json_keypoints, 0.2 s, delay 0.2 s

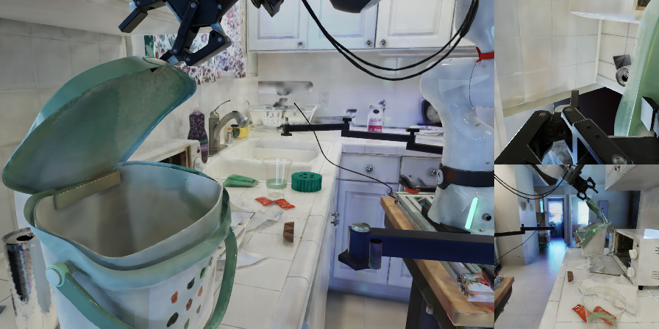R 619 412 404, 78 -11 -61, -60 8 -79, 60. Camera 435 889 374, 10 -96 -25, -99 -10 0
{"arm": {"points": [524.5, 426.0, 477.0, 642.8, 409.2, 435.5, 594.6, 415.2, 372.3]}}

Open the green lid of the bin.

{"arm": {"points": [563.4, 428.5, 486.5, 681.7, 413.9, 444.0, 632.8, 419.6, 381.1]}}
